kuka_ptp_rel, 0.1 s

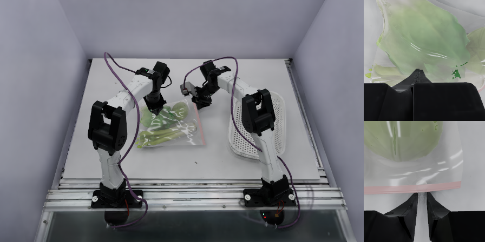R joints 25 138 117 -57 -32 -71, 434 -36 34, -7 56 -83, 99 15 2, 14. L joints -24 111 94 -64 -12 -49, 354 159 110, 22 12 -97, 44 -90 -1, 0. Camera -196 51 972, 50 -1 -86, -1 -100 0

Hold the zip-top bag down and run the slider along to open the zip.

R: PTP_REL {A1 -0.05, A2 0.30, A3 0.56, A4 -0.36, A5 -0.04, A6 -0.05}
R: GRIP(0.0)
